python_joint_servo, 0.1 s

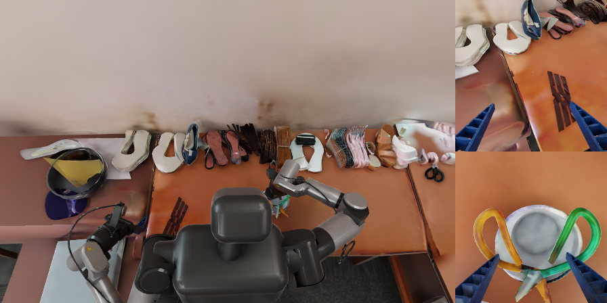R joints -48 -66 52 -114 115 -80 128, 339 -226 112, 8 4 -100, 33 -94 -1, 91. L joints 30 24 54 -123 -86 -79 -37, 238 409 219, 75 -33 -58, -39 -92 2, 101. Camera -162 0 1372, 52 0 -85, -2 -100 -1
right.servo_j([-0.832, -1.156, 0.903, -1.985, 1.999, -1.397, 2.234])
right.gripper.move(0.091)
left.servo_j([0.531, 0.415, 0.942, -2.143, -1.497, -1.371, -0.649])
left.gripper.move(0.101)

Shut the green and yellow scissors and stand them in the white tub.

right.servo_j([-0.871, -1.168, 0.981, -1.961, 2.002, -1.344, 2.243])
right.gripper.move(0.090)
